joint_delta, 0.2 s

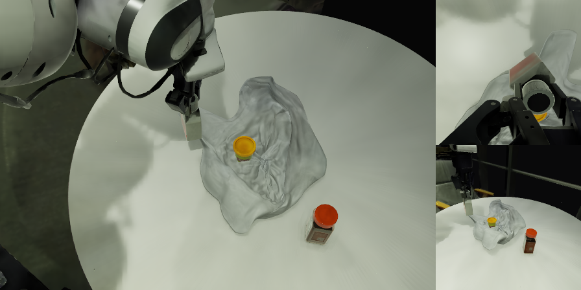R joints 31 25 -17 -108 11 132 82, 608 177 195, 0 3 -100, 96 29 1, 32. Camera 249 -186 873, 40 33 -85, 63 -78 0

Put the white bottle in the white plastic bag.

R467550493595487448461468
